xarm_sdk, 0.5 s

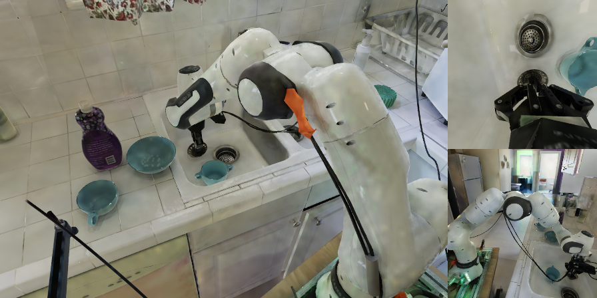R 692 2 -139, 0 -1 -100, -95 33 0, 11. Camera -20 378 659, 58 -41 -71, -58 -81 0
arm.set_servo_cartesian([691.8, 1.8, -138.7, 180.0, -0.5, -109.0])
arm.set_gripper_position(109)

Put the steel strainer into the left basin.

arm.set_servo_cartesian([698.7, 1.3, -158.4, 180.4, 0.0, -109.2])
arm.set_gripper_position(0)
